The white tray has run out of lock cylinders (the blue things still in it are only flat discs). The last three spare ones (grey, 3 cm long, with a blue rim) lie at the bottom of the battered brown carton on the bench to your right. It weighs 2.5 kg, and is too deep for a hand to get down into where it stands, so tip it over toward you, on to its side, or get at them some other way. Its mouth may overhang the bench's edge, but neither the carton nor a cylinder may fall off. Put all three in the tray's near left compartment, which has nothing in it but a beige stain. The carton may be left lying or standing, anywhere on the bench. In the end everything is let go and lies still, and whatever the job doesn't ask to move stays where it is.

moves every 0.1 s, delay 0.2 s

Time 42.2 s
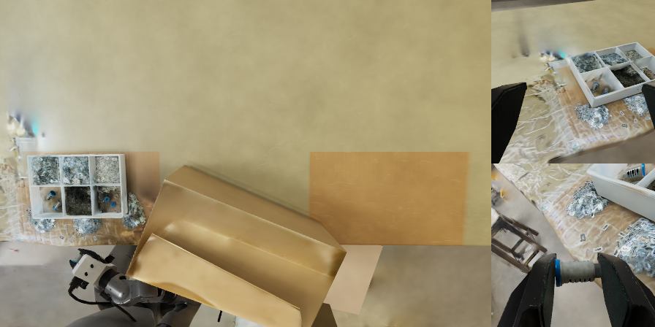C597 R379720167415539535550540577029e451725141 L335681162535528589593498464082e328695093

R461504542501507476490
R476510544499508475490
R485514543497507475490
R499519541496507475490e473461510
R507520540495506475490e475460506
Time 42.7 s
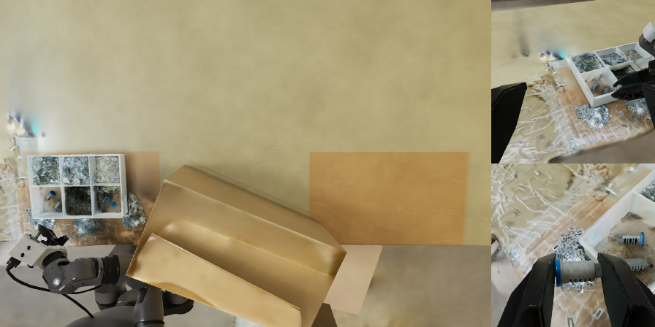C597 R360718185433560544564517575029e428709160 L335681162535528589593498464082e328695093

R512522532496505480490
R512523526497504485490
R506523514498502492490
R501519508501501495490
R498512504
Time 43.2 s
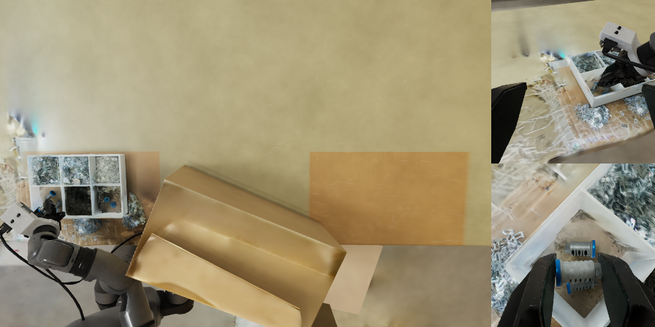C597 R363727198456579543572503569029e420696163 L335681162535528589593498464082e328695093

R497508502
R498503502
R497500501
R498498500
R498498500
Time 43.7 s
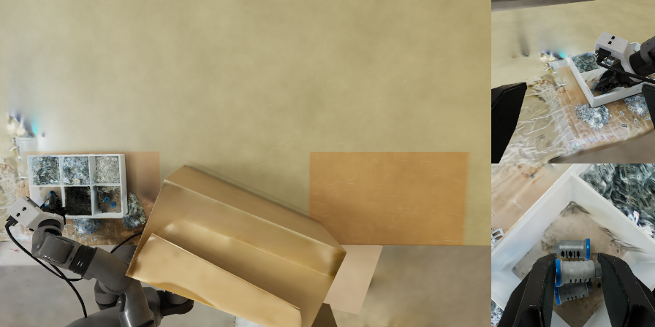C597 R363732200458580543573501569029e419696162 L335681162535528589593498464082e328695093

R498498500
R498497500
R498497500
R498497500
R499498501
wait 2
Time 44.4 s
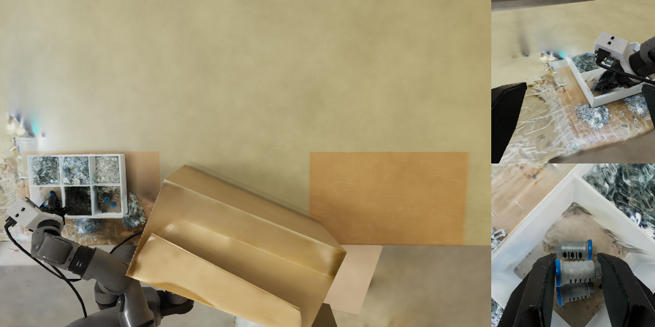C597 R362731200458580544572500569029e418696162 L335681162535528589593498464082e328695093

hold
hold
R500501500499500500514
R500501500499500500511
R500501500500500500509
hold
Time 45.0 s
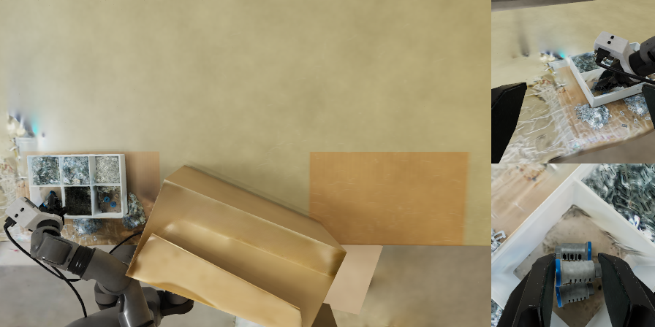C597 R362731200458579544572500569034e418696162 L335681162535528589593498464082e328695093

hold
hold
R501494498
R503488497
R506473493499499500508
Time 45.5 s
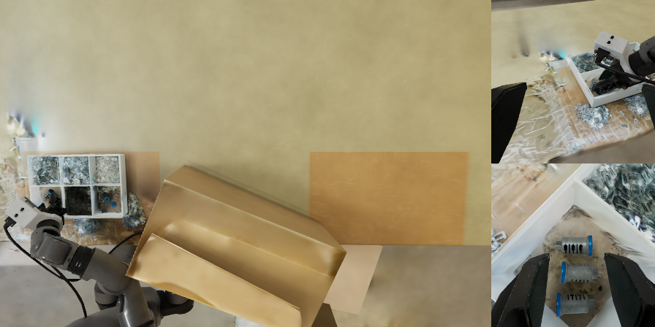C597 R362731200458579544572500569039e418695162 L335681162535528589593498464082e328695093

R509460490499499501508
R510456487499499501515
R509459486499499501511
R507469489499499501509
R505478492
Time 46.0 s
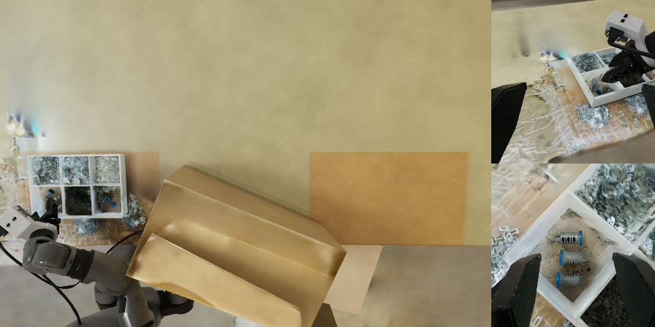C597 R365719197459579545573499569053e419693163 L335681162535528589593498464082e328695093

R503489496e496500499
R501494498e496501498
R501498500
R504500503
R503501501
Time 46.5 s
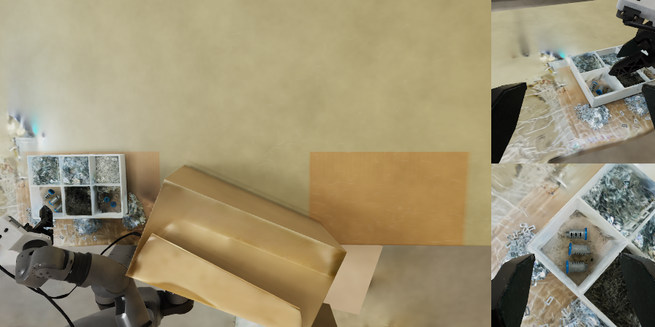C597 R366711194457579544571500570059e418691163 L335681162535528589593498464082e328695093

R502501501
hold
hold
hold
hold
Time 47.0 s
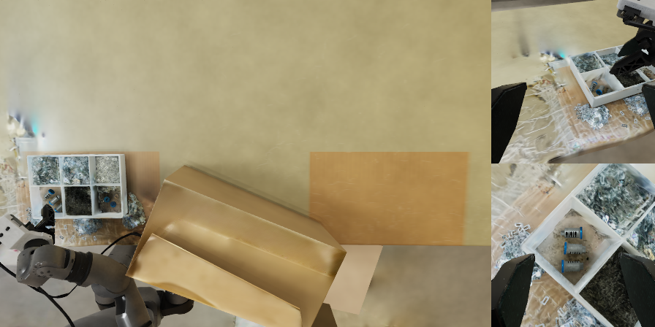C597 R367711195458579544572500569059e418691163 L335681162535528589593498464082e328695093

hold
hold
hold
hold
hold
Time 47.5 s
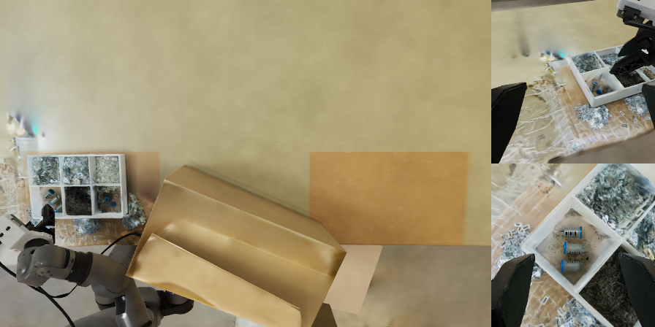C597 R367711195458579544572500569059e418691163 L335681162535528589593498464082e328695093

hold
hold
hold
hold
hold
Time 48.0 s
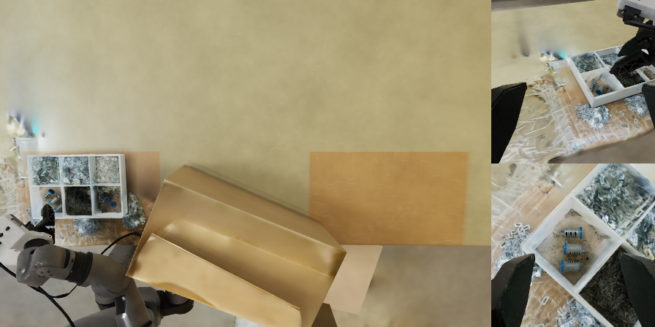C597 R367711195458579544572500569059e418691163 L335681162535528589593498464082e328695093

done
